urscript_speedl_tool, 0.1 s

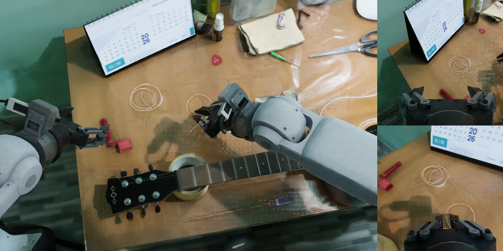R 16 1063 383, -50 78 36, 58 0 81, 14. L -210 966 342, 26 79 55, 90 0 -43, 89. Camera 1092, 0 95 32, 100 0 0

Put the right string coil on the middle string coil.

speedl(in_tool([-0.018, 0.000, 0.039, -0.01, -0.02, -0.03]), a=5) # right
rq_move(218) # right
speedl(in_tool([0.000, 0.000, 0.000, 0.00, 0.00, 0.00]), a=5) # left
rq_move(0) # left
